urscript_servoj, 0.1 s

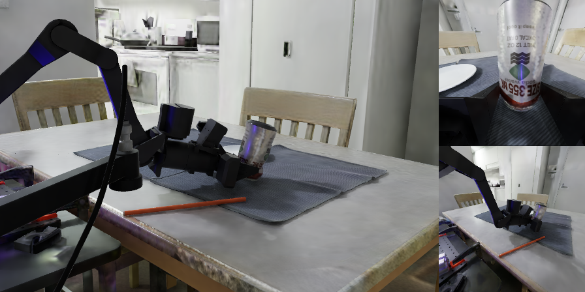R joints -26 139 66 61 0 0, 524 -257 35, 88 -43 -22, -44 -90 0, 62. Camera -193 -878 318, 69 68 -25, 70 -71 1
servoj([-0.4573, 2.4322, 1.1544, 1.0630, -0.0049, -0.0034])
rq_move(70)

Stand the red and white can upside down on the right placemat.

servoj([-0.4595, 2.4262, 1.1437, 1.0328, -0.0073, -0.0029])
rq_move(77)
